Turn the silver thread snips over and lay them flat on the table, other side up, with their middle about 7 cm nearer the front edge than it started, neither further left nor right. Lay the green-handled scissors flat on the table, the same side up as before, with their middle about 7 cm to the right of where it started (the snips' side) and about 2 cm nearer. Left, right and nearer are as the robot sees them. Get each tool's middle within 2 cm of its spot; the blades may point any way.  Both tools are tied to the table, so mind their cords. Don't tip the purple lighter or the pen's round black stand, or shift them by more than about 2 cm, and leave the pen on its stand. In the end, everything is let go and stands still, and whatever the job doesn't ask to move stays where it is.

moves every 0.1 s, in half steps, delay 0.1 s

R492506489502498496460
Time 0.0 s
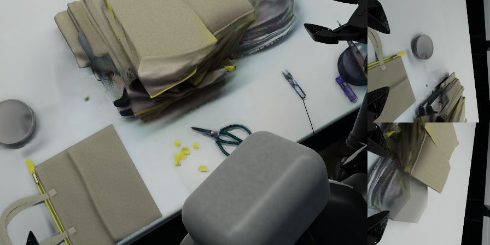C580 R576724361434558548560503580093e595716256 L401724229492558581599497512093e484704150

R486510478504498496460
R471524450502494496460e514496436
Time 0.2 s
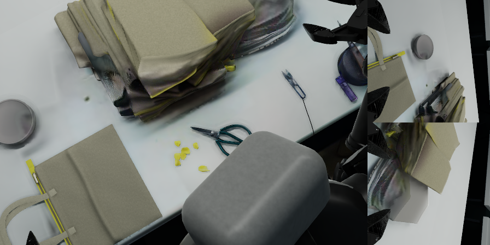C580 R574725359435558548559500580071e595716253 L401724229492558581599497512093e484704150

R458534430497490496474e521492417
R448550403495488493488
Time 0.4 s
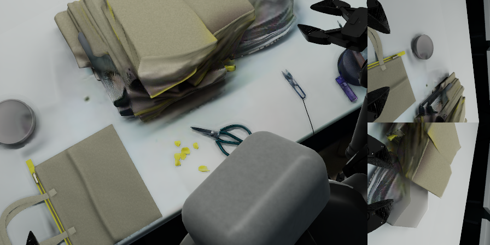C580 R571728352434559546557500582049e596716245 L401724229492558581599497512093e484704150

R435554392496486494495
R431556386496486496500e556452378
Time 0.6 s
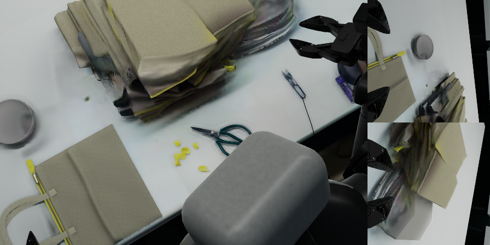C580 R562734340433561543553499585045e600712231 L401724229492558581599497512093e484704150

R436558381494484495500e564440389
R432560380492484494500
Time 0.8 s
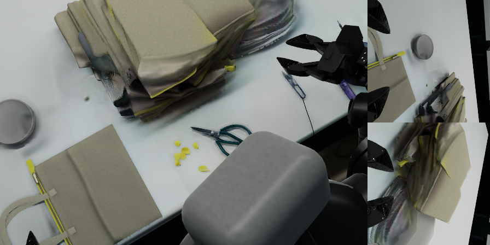C580 R557738332432562540550499587045e604708223 L401724229492558581599497512093e484704150

R430558383494484495500
R422556390494484495500e534444436
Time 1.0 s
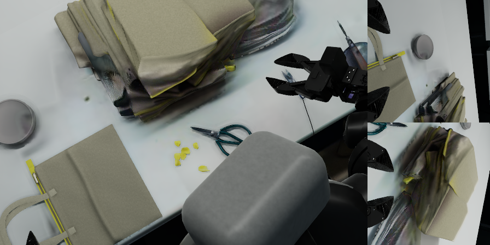C580 R550743321432564536545498589045e607702215 L401724229492558581599497512093e484704150

R419560393494486495500
R409558399496484496500
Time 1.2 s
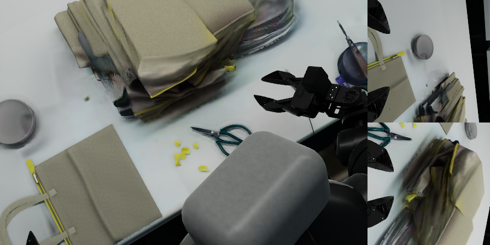C580 R543749311432566532541498591045e609698209 L401724229492558581599497512093e484704150

R405560402495486497500e529476492
R412560412495488497500e538486510
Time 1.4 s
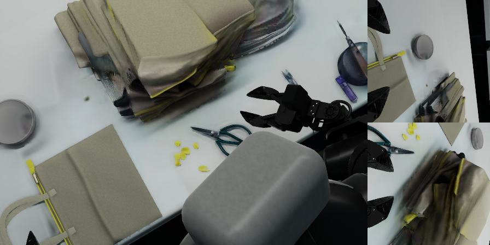C580 R531756301432567528536498593045e613695208 L401724229492558581599497512093e484704150

R418560413496486496500
R435552432497488496500
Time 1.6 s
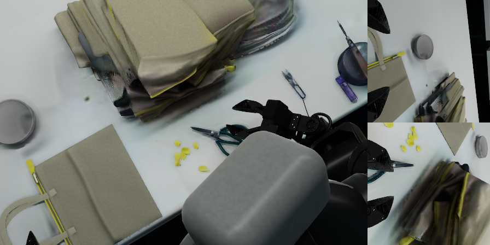C580 R524763293432569524532499595045e613695209 L401724229492558581599497512093e484704150

R447540449496492500500e516510526
R470528474e528508534
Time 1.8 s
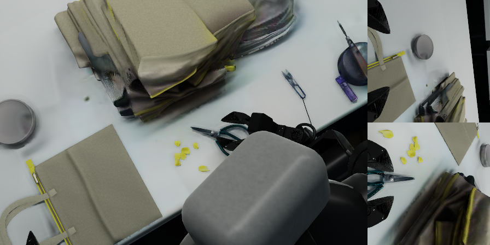C580 R520766290432569523531500595045e615695210 L401724229492558581599497512093e484704150

R483518485
R492508494
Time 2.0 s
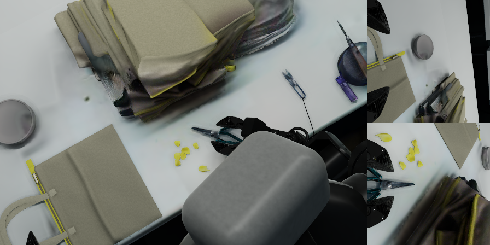C580 R518767288431569522530500595045e616696213 L401724229492558581599497512093e484704150

R497502496e508502511
Re509500509
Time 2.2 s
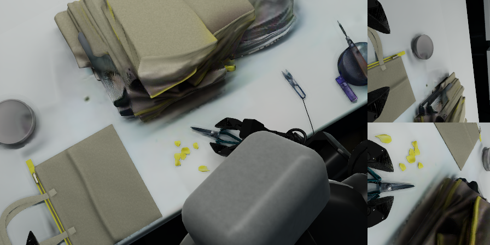C580 R518768288431570521530501595045e617696214 L401724229492558581599497512093e484704150

hold
hold
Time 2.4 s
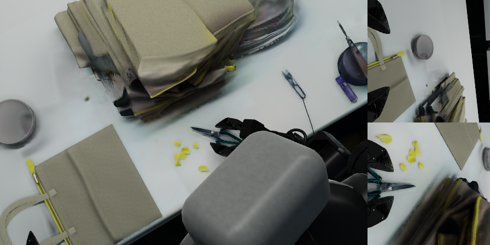C580 R518768287431570521530500595045e617696214 L401724229492558581599497512093e484704150

hold
R498504504500498500500
R498508508
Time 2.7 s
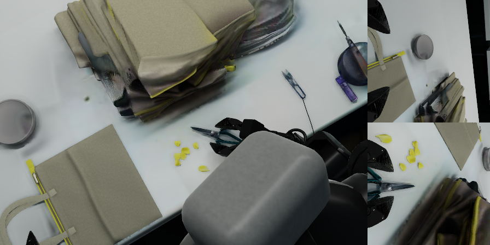C580 R518768288431569521530500595045e617696214 L401724229492558581599497512093e484704150

R497514510e520508537
R496518509e524510543
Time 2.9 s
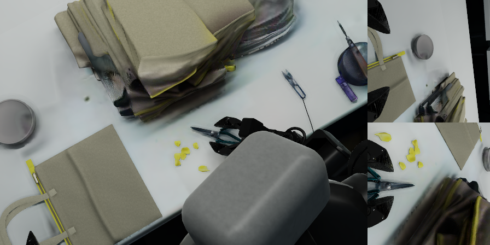C580 R517769289431569521530501595045e619697217 L401724229492558581599497512093e484704150

R497518505
R497514501
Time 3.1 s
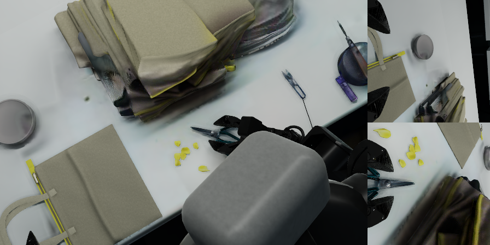C580 R517771289431570521529500596045e620698220 L401724229492558581599497512093e484704150

R497506501
Re508500511
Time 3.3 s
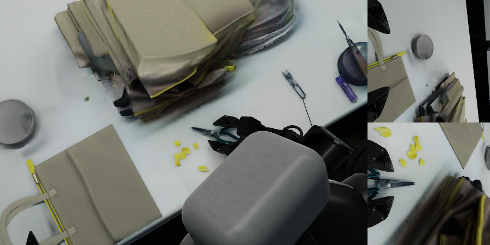C580 R517771290431569521529501596045e620698221 L401724229492558581599497512093e484704150

Re508500511
hold
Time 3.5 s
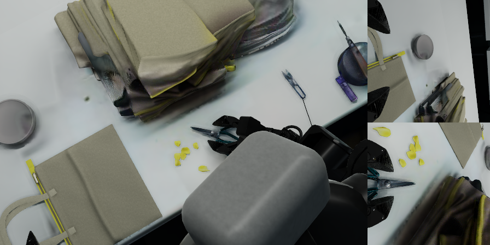C580 R517772290431570521529500596045e621698221 L401724229492558581599497512093e484704150

hold
hold
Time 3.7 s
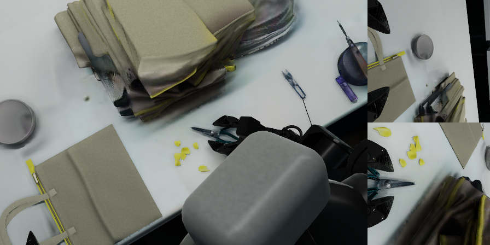C580 R517772290431570521529500596045e621698222 L401724229492558581599497512093e484704150

R500504500
R497508501
R497510501
R497510501e511502519
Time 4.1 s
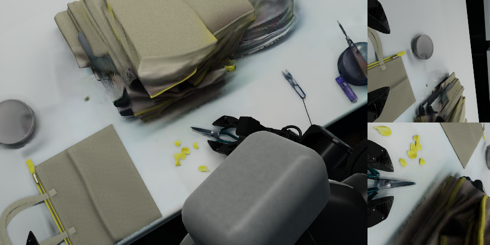C580 R516773290431569521530501596045e621699223 L401724229492558581599497512093e484704150

R498506499e514500520
R500508500
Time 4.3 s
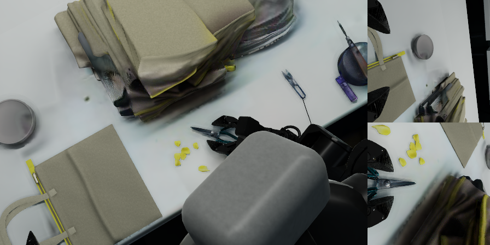C580 R516773290431569521530500596045e622699224 L401724229492558581599497512093e484704150

R498510499
R497512501
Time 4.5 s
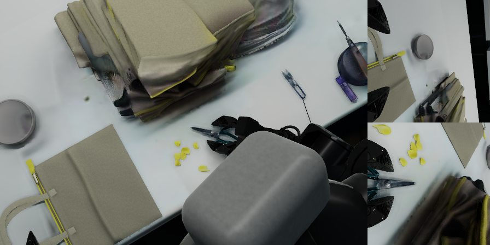C580 R516774290431570521529500596045e622699225 L401724229492558581599497512093e484704150

R496510500
R498508499
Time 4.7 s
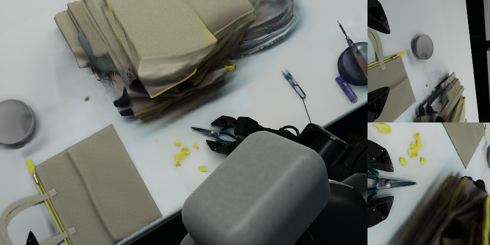C580 R515774290431569521529500596045e622699225 L401724229492558581599497512093e484704150

R500500500
R500500500
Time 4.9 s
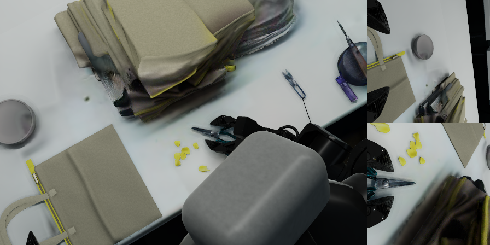C580 R515774290431569521529500596045e622700225 L401724229492558581599497512093e484704150

hold
hold
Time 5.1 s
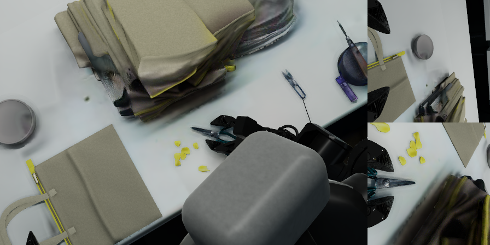C580 R515774290431569521529500596045e621700225 L401724229492558581599497512093e484704150

hold
hold
R501500498502500501460
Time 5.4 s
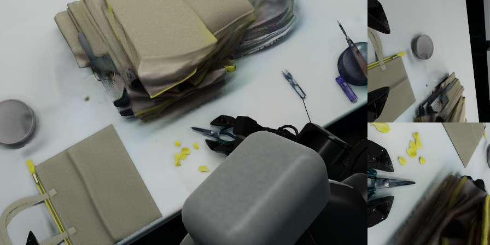C580 R515774290431569521529500596045e621700225 L401724229492558581599497512093e484704150

R500498500502500501460
R503500499500500500466
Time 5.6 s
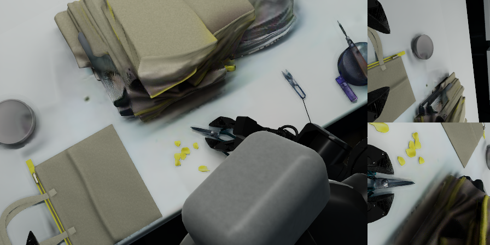C580 R515774290431569521529500596018e621700225 L401724229492558581599497512093e484704150

R503500499500500500484
R503500499500500500484
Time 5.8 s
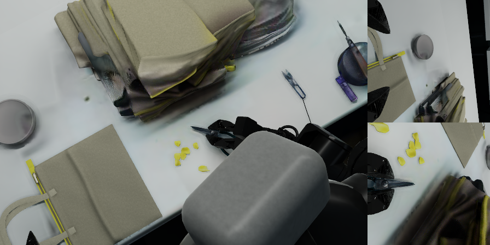C580 R515774290431569521529500596018e622699225 L401724229492558581599497512093e484704150

R503500499500500500484
R504494500
R506488501
R519478507
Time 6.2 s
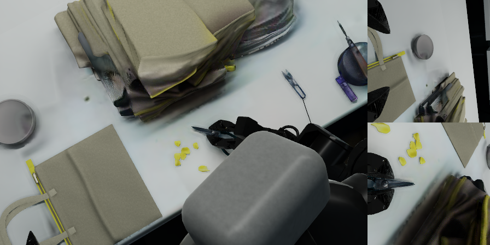C580 R517773290431569521529500596018e623698225 L401724229492558581599497512093e484704150

R530470511
R552480517
